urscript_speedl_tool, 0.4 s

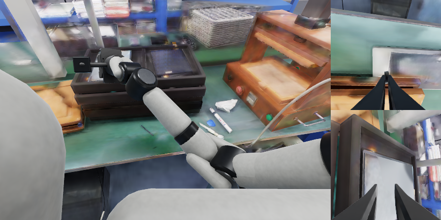R -219 309 498, -66 47 58, -5 -80 60, 22. L -476 461 265, -10 97 23, -95 -2 -32, 4. Base. Camera 564, 0 72 70, 100 0 0

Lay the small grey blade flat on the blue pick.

speedl(in_tool([0.006, 0.000, -0.011, 0.00, 0.00, 0.00]), a=5) # right
rq_move(192) # right
speedl(in_tool([0.000, 0.000, 0.000, 0.00, 0.00, 0.00]), a=5) # left
rq_move(255) # left
set_base([0.000, 0.000, 0.000])
